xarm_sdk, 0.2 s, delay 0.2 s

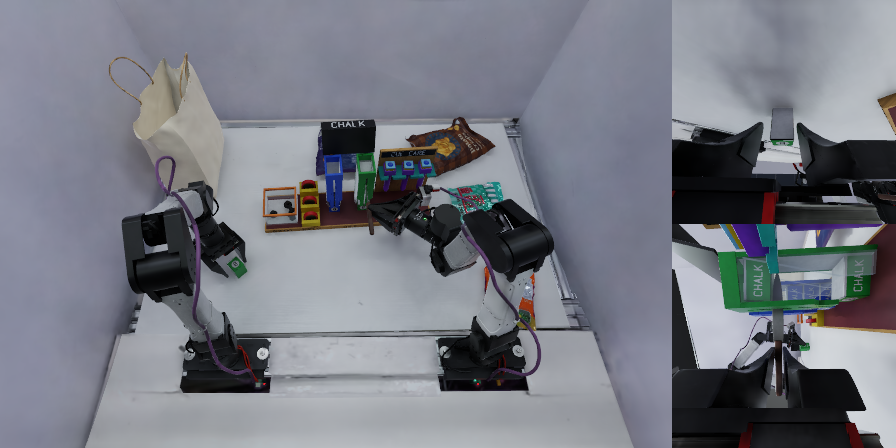R 335 -57 142, 64 77 -3, -4 0 -100, 12. L 229 318 32, -11 -10 -99, 70 -71 -1, 52. Camera -171 40 954, 49 0 -87, -1 -100 0
right.set_servo_cartesian([335.1, -57.3, 142.2, -91.5, 1.8, -39.7])
right.set_gripper_position(126)
left.set_servo_cartesian([229.3, 317.9, 31.5, -179.5, 8.4, 44.9])
left.set_gripper_position(554)

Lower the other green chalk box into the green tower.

right.set_gripper_position(0)
left.set_servo_cartesian([234.0, 318.4, 29.0, -179.9, 7.4, 44.4])
left.set_gripper_position(557)
